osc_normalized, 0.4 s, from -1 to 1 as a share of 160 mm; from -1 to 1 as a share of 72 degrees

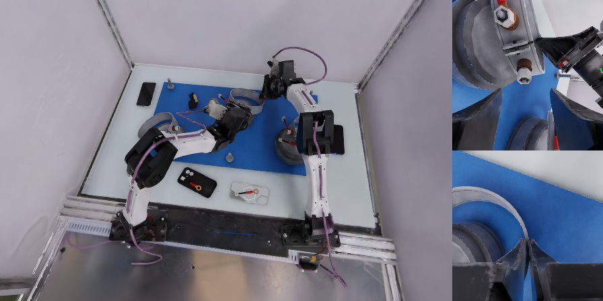R 601 -154 60, 57 45 -69, 29 -90 -34, 5. L 447 -64 121, 90 -15 -40, 29 -49 82, 57. Camera -149 -25 937, 47 3 -88, 3 -100 -1

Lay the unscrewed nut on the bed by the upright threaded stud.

[-0.001, 0.000, 0.000, 0.000, 0.000, 0.000, 1.00, 0.002, -0.007, 0.020, 0.488, -0.082, -0.225, -0.31]
